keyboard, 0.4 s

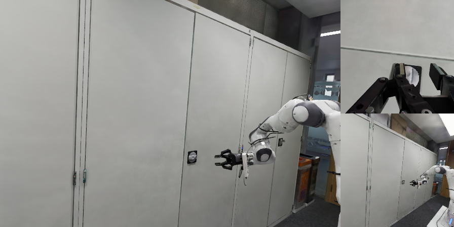R 321 384 1240, -97 19 13, -20 -98 -3, 41. Camera 650, 1 8 100, 100 -7 0

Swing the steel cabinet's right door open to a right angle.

> a29 f10 w22 e12 j6 x1
